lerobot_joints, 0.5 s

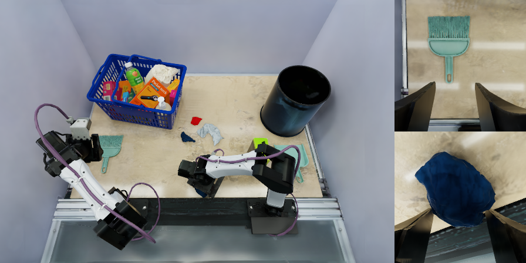R joints 73 103 59 -48 11 103, 83 -21 18, 15 -9 -98, -50 -87 1, 74. L joints 48 49 49 -55 31 37, 187 406 192, 71 1 -71, 1 -100 0, 55. Camera -163 9 978, 48 -1 -88, 0 -100 1
{"right_j1.pos": 72.7, "right_j2.pos": 103.4, "right_j3.pos": 58.9, "right_j4.pos": -47.8, "right_j5.pos": 10.6, "right_j6.pos": 102.7, "right_grip.pos": 84, "left_j1.pos": 47.6, "left_j2.pos": 49.1, "left_j3.pos": 49.4, "left_j4.pos": -55.3, "left_j5.pos": 31.3, "left_j6.pos": 36.7, "left_grip.pos": 62}

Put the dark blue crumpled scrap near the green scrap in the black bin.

{"right_j1.pos": 72.8, "right_j2.pos": 103.9, "right_j3.pos": 58.8, "right_j4.pos": -46.9, "right_j5.pos": 10.4, "right_j6.pos": 102.7, "right_grip.pos": 70, "left_j1.pos": 47.6, "left_j2.pos": 49.1, "left_j3.pos": 49.4, "left_j4.pos": -55.3, "left_j5.pos": 31.3, "left_j6.pos": 36.7, "left_grip.pos": 62}
